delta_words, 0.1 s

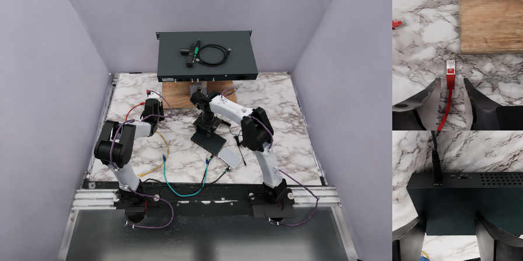R 38 894 490, 2 100 4, 81 1 -59, 59. L -209 880 610, -3 50 87, 100 -1 4, 29. Camera 933, 0 87 49, 100 0 0

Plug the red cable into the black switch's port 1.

R down 8 near 2 tipright 1 open 1 L left 1 down 7 near 2 tipaway 0 close 5
